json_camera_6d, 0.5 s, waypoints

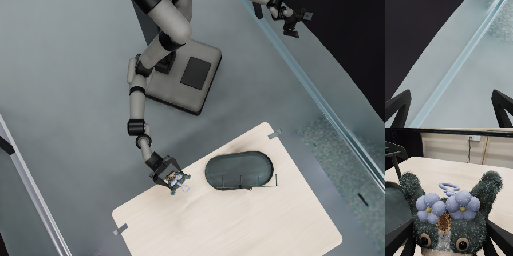R -59 197 934, 75 66 6, -65 75 -13, 65. L 563 -521 1297, 74 27 62, -37 93 3, 89. Base. Camera 1113, 0 -18 -98
{"right": {"position": [-0.059, 0.197, 0.934], "rotation": [0.135, -0.058, -0.989, -0.646, 0.752, -0.132], "gripper": 0.065}, "left": {"position": [0.563, -0.521, 1.297], "rotation": [0.563, 0.253, -0.786, -0.370, 0.928, 0.034], "gripper": 0.089}, "base": [0.000, 0.000, 0.000]}

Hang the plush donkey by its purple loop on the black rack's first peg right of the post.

{"right": {"position": [-0.059, 0.197, 0.934], "rotation": [0.135, -0.057, -0.989, -0.646, 0.752, -0.131], "gripper": 0.061}, "left": {"position": [0.563, -0.521, 1.297], "rotation": [0.564, 0.253, -0.786, -0.369, 0.929, 0.034], "gripper": 0.089}, "base": [0.003, 0.025, 0.007]}
